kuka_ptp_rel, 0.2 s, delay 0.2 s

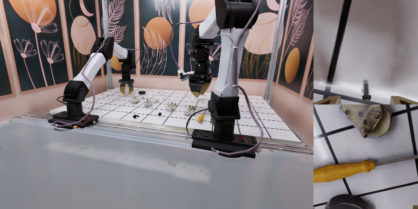R joints 27 85 63 -68 0 -50, 225 -197 113, 0 0 -100, 97 -25 0, 59. L joints 1 143 125 -71 0 -17, 485 313 23, 0 0 -100, 30 -95 1, 27. Camera -599 -283 295, 91 32 -28, 33 -94 0

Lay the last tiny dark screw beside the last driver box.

R: GRIP(59.6)
L: PTP_REL {A1 0.21, A2 0.62, A3 0.74, A4 -1.04, A5 0.10, A6 0.63}
L: GRIP(26.6)
